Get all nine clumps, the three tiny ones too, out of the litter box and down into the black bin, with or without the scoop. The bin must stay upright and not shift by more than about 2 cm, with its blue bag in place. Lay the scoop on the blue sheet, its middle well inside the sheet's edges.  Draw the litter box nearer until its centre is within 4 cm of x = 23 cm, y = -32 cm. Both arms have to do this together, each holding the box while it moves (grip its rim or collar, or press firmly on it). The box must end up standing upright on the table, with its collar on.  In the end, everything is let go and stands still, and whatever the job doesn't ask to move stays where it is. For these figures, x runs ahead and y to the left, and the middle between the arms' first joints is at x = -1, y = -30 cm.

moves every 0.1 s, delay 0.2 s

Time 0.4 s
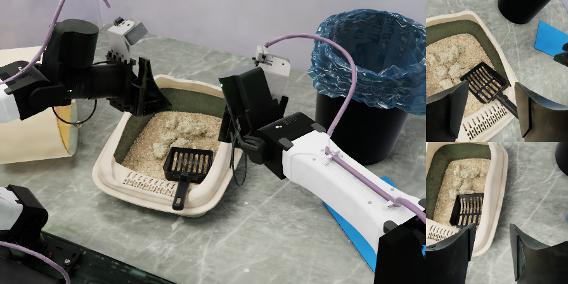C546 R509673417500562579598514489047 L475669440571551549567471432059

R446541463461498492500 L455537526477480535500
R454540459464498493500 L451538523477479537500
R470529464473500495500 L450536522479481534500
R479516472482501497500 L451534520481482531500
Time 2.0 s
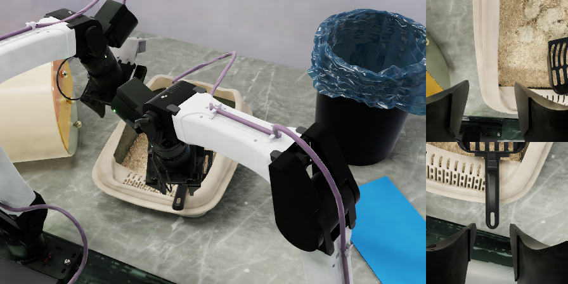C546 R485689403506591540600497491047 L451691454511594533595500469059

hold
hold
hold
R500508503
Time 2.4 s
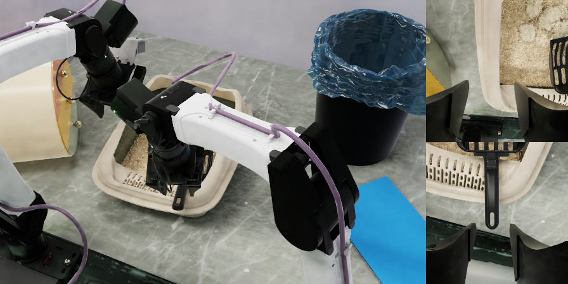C546 R485689403506591540600497491047 L451692454510594533595501468059

R499516505
R499528510
R501540513
R504541512
R504535512
R505521510
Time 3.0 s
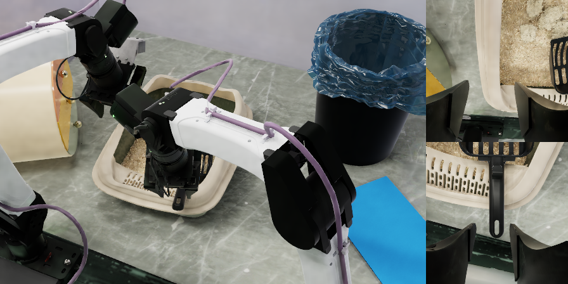C546 R484697405506591541600498491047 L451692454510594533595501468059

R505512508
R506509504
R507509501
R508510500
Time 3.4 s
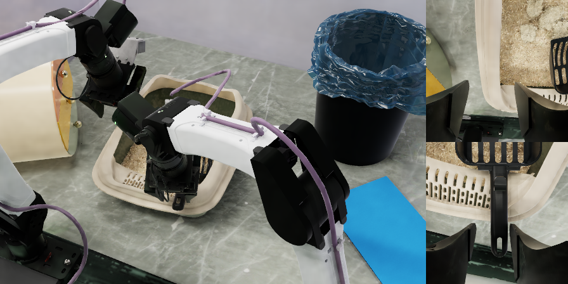C546 R483699407505591542600499491047 L451692454510594533595501468059

R508510500
R508508499
R504504500
hold
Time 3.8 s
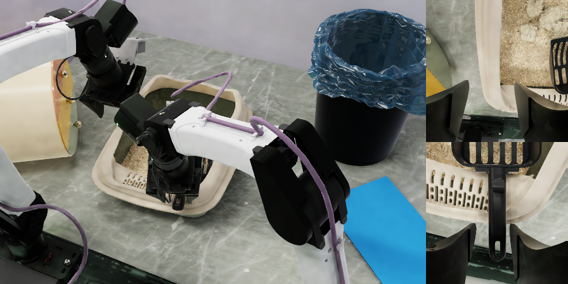C546 R485702408506591541600498491047 L451692454510594533595501468059

hold
hold
hold
hold
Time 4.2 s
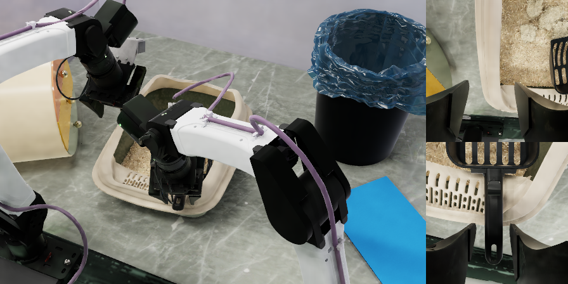C546 R485702408506591541600498492047 L451692454510594533595501468059

R500500499500501501460
R500500499500501501460
R500500499500501501463
R500499500500501500479
R500499500500501500479
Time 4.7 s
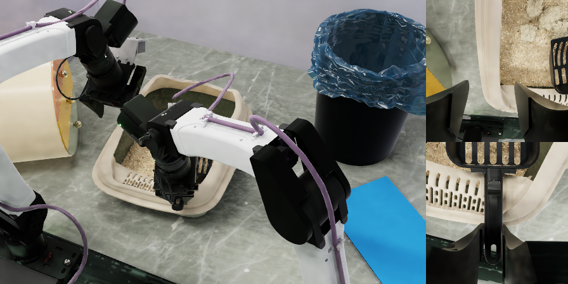C546 R485702408505591541600498492022 L451692454510594533595501468059

R501499500500501500479
R499489501
R497479503
R489456511
R479434519
R494429510500500501490
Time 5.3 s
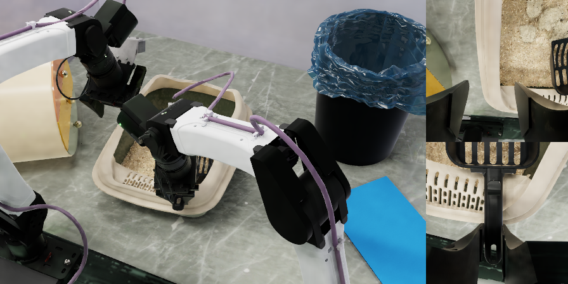C546 R485699408506592540600497492022 L451691454510594533595501468059

R519437490
R556460463494498495490
R575466454495497496490
R583469454499495499490
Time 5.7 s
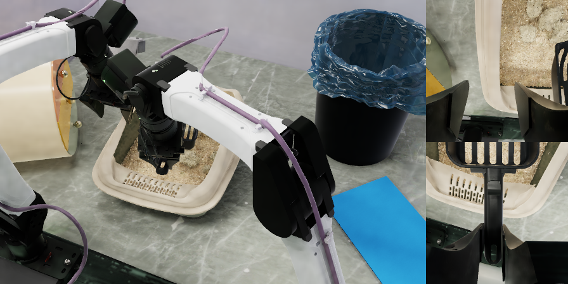C546 R483682411504591540600499491022 L451691454510594533595501468059

R583473458502494501490
R578484465503492501490
R574497470503491500490
R571505475504489500490
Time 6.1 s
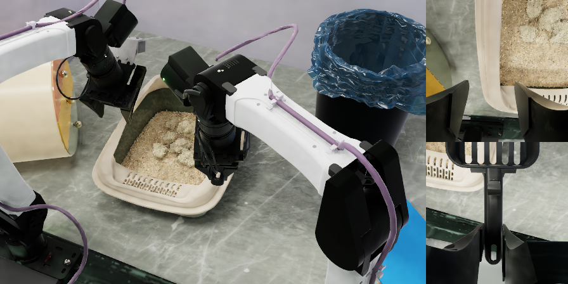C546 R511674397504592539600499491022 L451691454510594533595501468059

R570508478505488500490
R570510482508487501490
R569512486509486500490
R568517491511484500490
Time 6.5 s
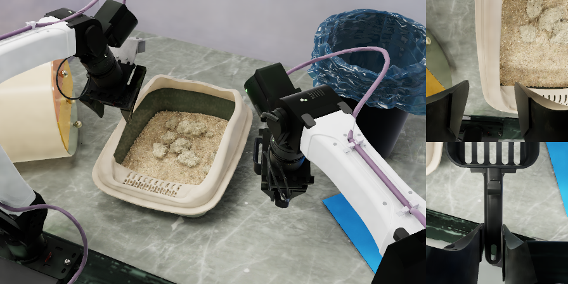C546 R536677387503591540600500492022 L451691454510594533595501468059

R566520495512482499490
R565525500515480499490
R564527504517478498490
R562530511521477497490
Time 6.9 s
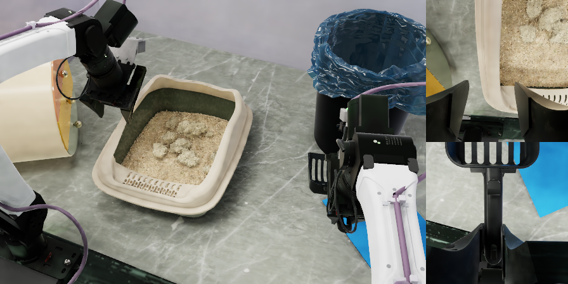C546 R561685380502589545600503491022 L451691454510594533595501468059

R562531516525477496490
R559535523528477496490
R559537526530479495490
R543537528529481493490
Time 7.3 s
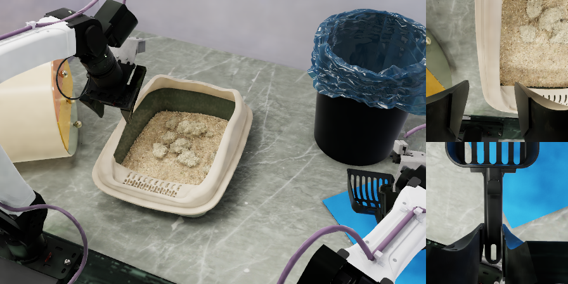C546 R582699377495583555600508496022 L451691454510594533595501468059

R528536528528484492490
R514526525523487491490
R509517522518490491490
R511507519514493492490
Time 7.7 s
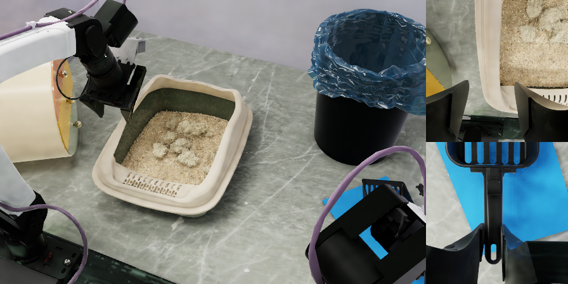C546 R590716380488572568599510508022 L451691454510594533595501468059

R509503516511495494490
R506500513509496496490
R503497510507496498490
R501495508506496499490
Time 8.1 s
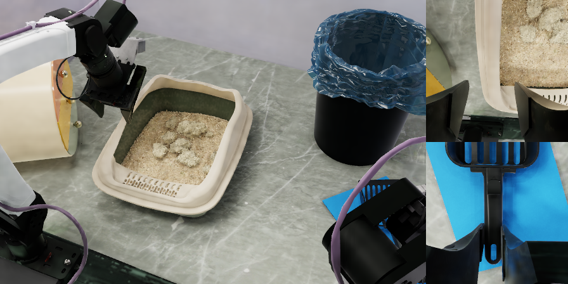C546 R592720382490568572599503511022 L451691454510594533595501468059

R499495508506496500490
R499495507505497500490
R499495507505497500490
R499496506504497500490
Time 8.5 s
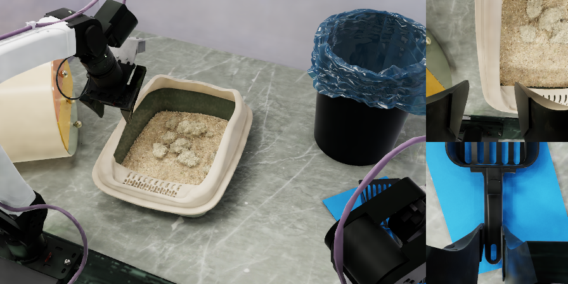C546 R593720383490567573599502512022 L451691454510594533595501468059

R499497505503498500490
R500497503
R501497502
R501498501
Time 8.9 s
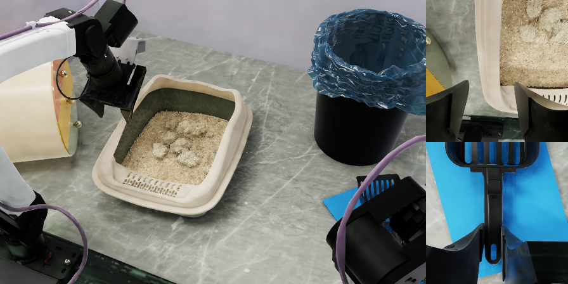C546 R592719384488565575599502514022 L451691454510594533595501468059

R502499500
R502499500
R502499500
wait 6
R501499500500500500535
R501499500500500500535
R501499500500500500532
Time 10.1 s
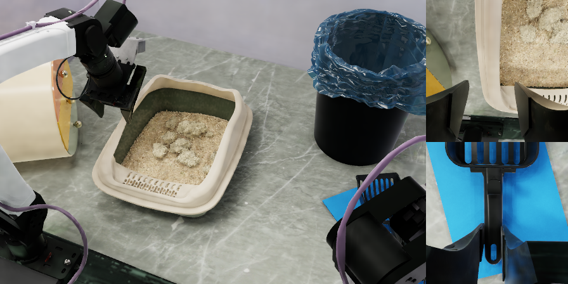C546 R592719384488564576599502514023 L451691454510594533595501468059

hold
hold
hold
hold
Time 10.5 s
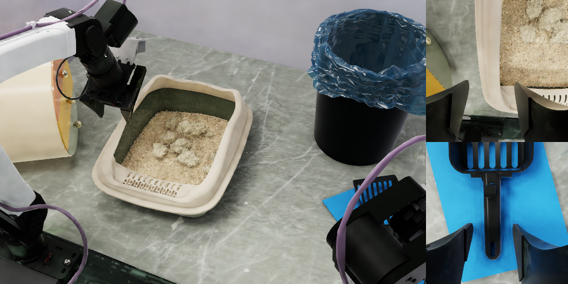C546 R592719384488564576599501514056 L451691454510594533595501468059

R500492496
R500483492
R500464484499501500500
R498449478499501500500
R472444491497503502500
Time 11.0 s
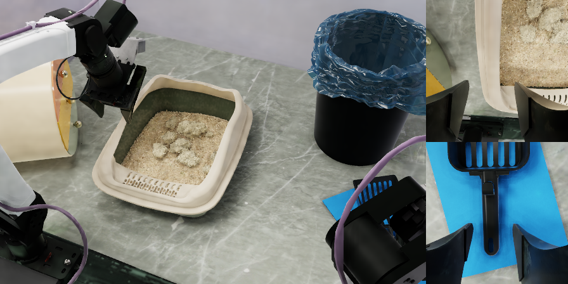C546 R594715382490565575599501513056 L451691454510594533595501468059

R446448506494504505500
R421464521490506508500
R416475527486511510500
R425488529483520511500
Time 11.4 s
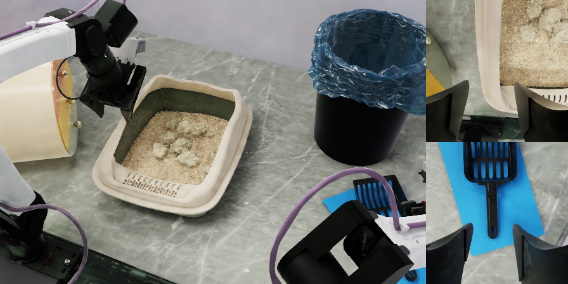C546 R585695385492564576599493516056 L451691454510594533595501468059

R436494531481527509500
R446495537481533506500
R453495543484536502500
R455497547486537499500
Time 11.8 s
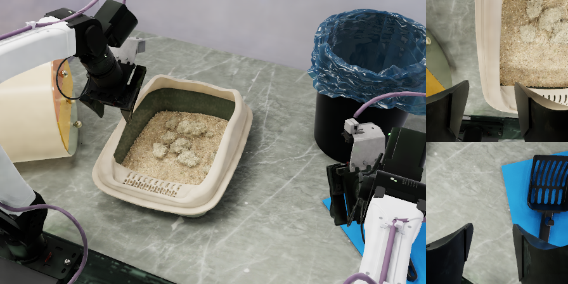C546 R555690395486575565598503517056 L451691454510594533595501468059

R454499549488535498500
R452498549490533497500
R450499551492531497500
R448502549492527497500
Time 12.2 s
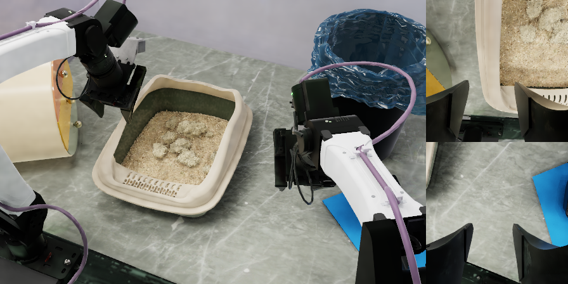C546 R535690410498586551600504497056 L451691454510594533595501468059

R447504546492524496500
R453503539493521496500
R460502532495518495500
R474502519496514495500
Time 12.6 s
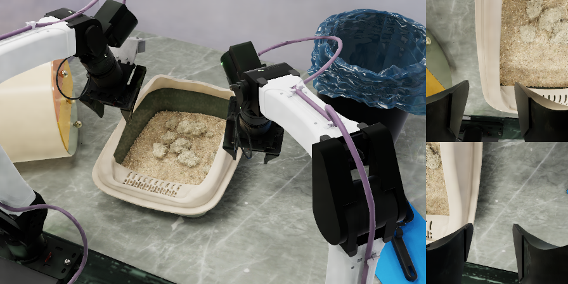C546 R515690428505591542598504480056 L451691454510594533595501468059

R484502511497511494500
R496502502498509494500
R502502499499507493500
R505503497500506493500
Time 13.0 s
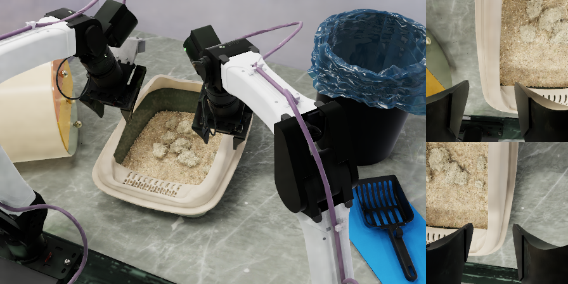C546 R505690435507592538596504472056 L451691454510594533595501468059

R505503498501505494500
R504503500502504494500
R503503501502503494500
R503503501502503495500
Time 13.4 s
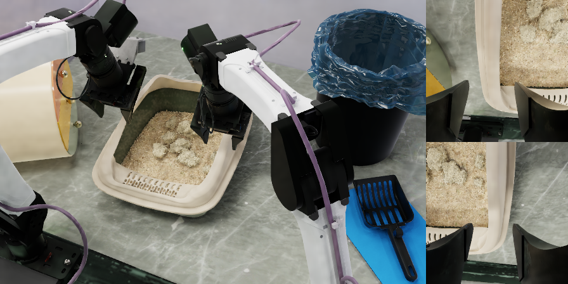C546 R506689434509593536595502470056 L451691454510594533595501468059

R503503501501502496500
R504502501501502497500
R504502501
R502501500
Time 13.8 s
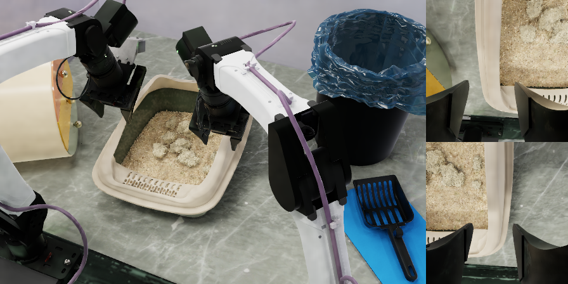C546 R506690434514592538595499468056 L451691454510594533595501468059

hold
hold
hold
hold
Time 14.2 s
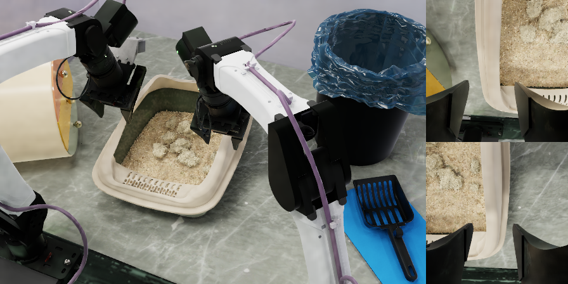C546 R506690434515591538594498467056 L451691454510594533595501468059

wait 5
R500509502 L501508502
R501516504 L501516505
R503526509 L502527509
R503532515 L502537510498501500500
R502529517 L502536508
R503524517 L503529508
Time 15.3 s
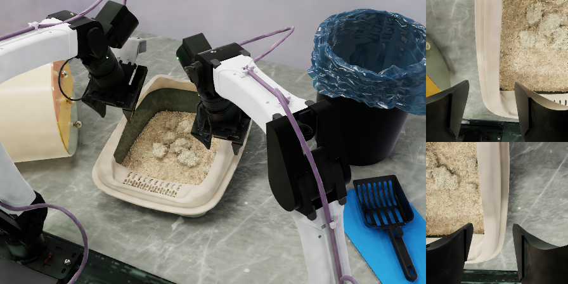C546 R507696434516592536594497467056 L451696456510594533595500470059

R503512514 L503518505
R502504511502498502500 L501511502
R501500508502498502500 L499508499
R502500506 L498508497
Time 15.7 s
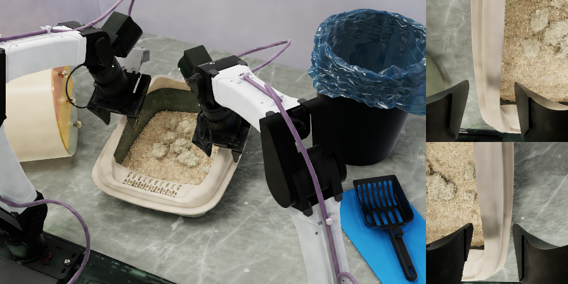C546 R507702437516592537594497467056 L452701459511594533595499469059

R502501504 L497508496
R503501504 L497508495
R503500503 L497507495
R502499502 L498505497
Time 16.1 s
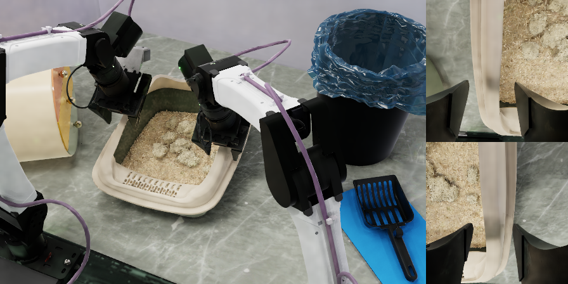C546 R507702437515591538595498468056 L452702459511594533595500469059

L499502499
hold
hold
hold
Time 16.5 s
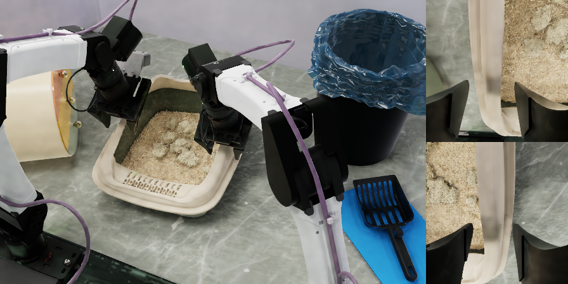C546 R507702438514592538595498468056 L452703458511594532595500468059

R500499500500500500460 L500500500500499500460
R500499500500500500460 L500500500500499500460
R499499500500500500460 L500500500500499500460
R500499500500500500477 L499500500501499501477
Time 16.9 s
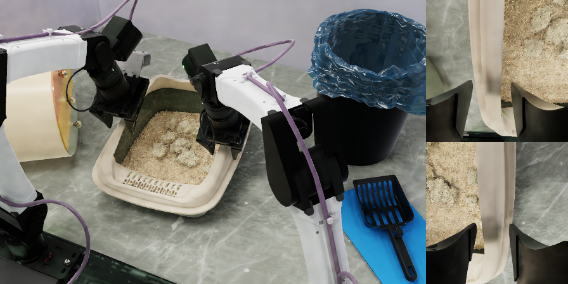C546 R507702438514592538595499469023 L452703458512594532594499467023

R500499500500500500477 L499500500501499501478
R500499500500500500477 L499500500501499501478
hold
R502499498 L500500498
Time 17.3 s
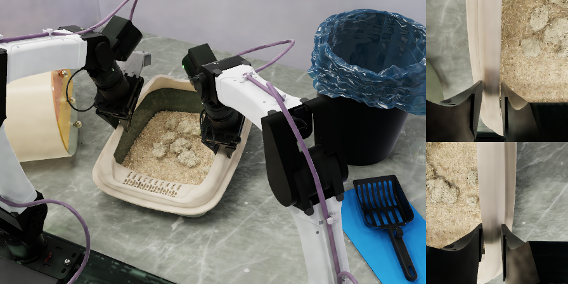C546 R507702438514592538595499469023 L452703458512594532595499467022

R504499497 L501500495501498501490
R510499492500497500490 L505500488501496501490
R516499487500496500490 L509500480500495501490
R524500480499493499490 L517500468499493500490
R531500475498491499490 L523500458498492499490
R537500470496489499490 L528500450497491498490
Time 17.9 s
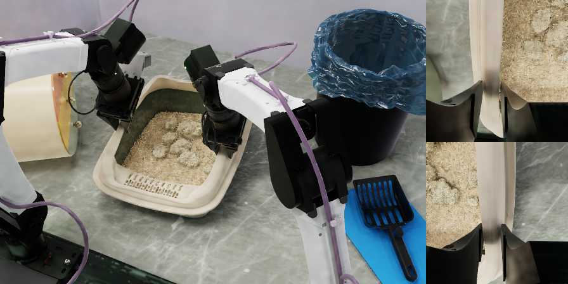C546 R509702437512590541595501470024 L453703456508593536596503472022

R539501466496488499490 L530500445496490497490
R538500466496487499490 L530500443495489497490
R537501466496486499490 L528501442494488497490
R536501466496486499490 L528501442493488498490
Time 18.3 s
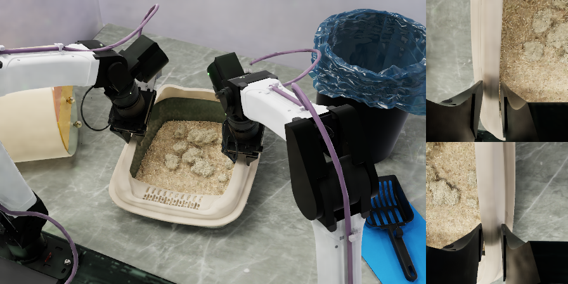C546 R519702430509590543597501477024 L463703444504592540598504480021

R535501466496485499490 L527501441493487498490
R534501466496486499490 L526500443492487499490
R534501467496486499490 L526501444492487499490
R529501471496488499490 L522501451492488499490
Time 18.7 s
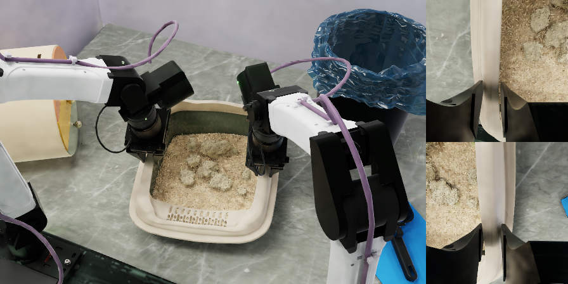C546 R529702422505590543599500488024 L472703431502591542599503489022

R525501474496489499490 L518501456492489500490
R518501479497491499490 L512500466492491500490
R513501482497493499490 L508500472493493501490
R509501486497495499490 L503500479493495501490
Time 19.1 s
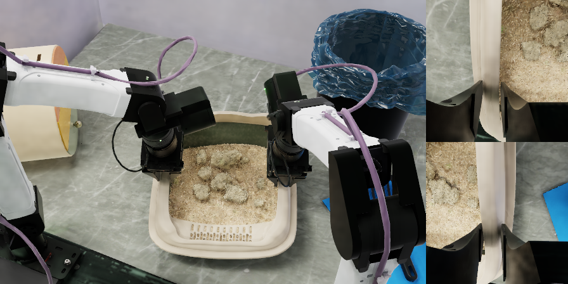C546 R537702417501591542600500496024 L479703421500591542600502497022

R506501487496496499490 L501500484493497501490
R505501488496496499490 L500500486493498501490
R505501488496497499490 L500500487493498501490
R505501488497497499490 L500500487493498501490
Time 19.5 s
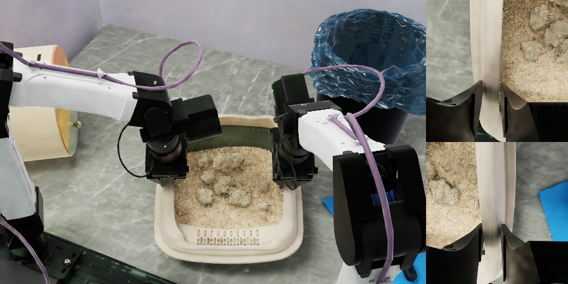C546 R538702416501590543600500498023 L480703419499591542600501499022

R505501488497497499490 L500500487493498501490
R504501489497497499490 L500500488494498501490
R503500491497498499490 L499500490495499500490
R501500493497499500490 L499500494497500500490
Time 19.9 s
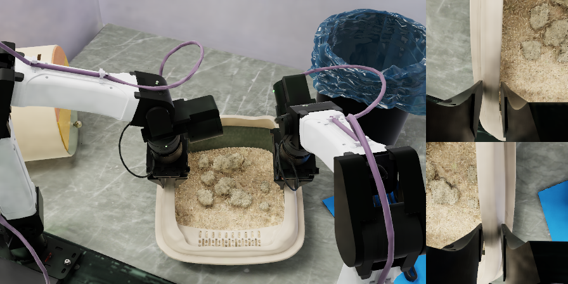C546 R539702415500590543600500500023 L480703417498592539600501501022

R501500495 L498500496
R501500496 L498500498
R501500497 L497500499
R501500498 L497500500
